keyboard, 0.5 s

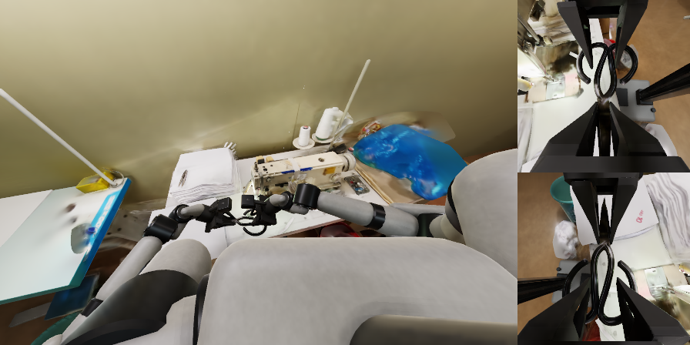R -32 531 246, -62 78 -7, -8 2 100, 40. L -112 539 241, 73 69 5, 7 0 -100, 18. Base. Camera 669, -1 74 68, 100 2 0

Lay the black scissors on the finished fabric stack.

R> d6 r23 w5 i2 q2 j1 x1 L> f1 x18
